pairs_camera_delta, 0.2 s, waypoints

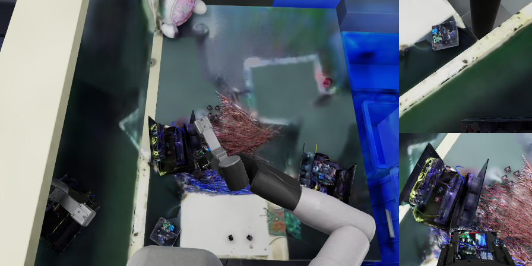R 20 64 1101, -26 -13 96, 90 -40 19, 44. L -343 233 1042, 33 46 82, -55 80 -23, 13. Camera 1195, 2 -40 -92

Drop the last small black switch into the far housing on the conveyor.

R: position x=-34 y=-17 z=+9 rotation rx=+0.0 ry=+1.4 rz=+3.1 grip=-44 | L: position x=-31 y=-7 z=-2 rotation rx=+1.5 ry=-0.7 rz=-0.3 grip=-13
